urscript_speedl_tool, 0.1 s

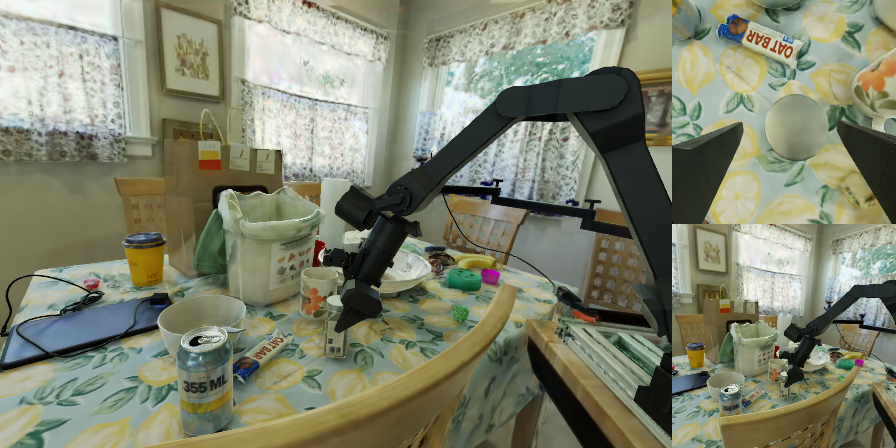R 28 275 506, -42 91 2, 5 0 100, 86. Camera 356, 1 21 98, 100 -7 0

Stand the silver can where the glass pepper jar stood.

speedl(in_tool([0.022, -0.007, -0.053, 0.01, -0.02, 0.01]), a=5)
rq_move(0)
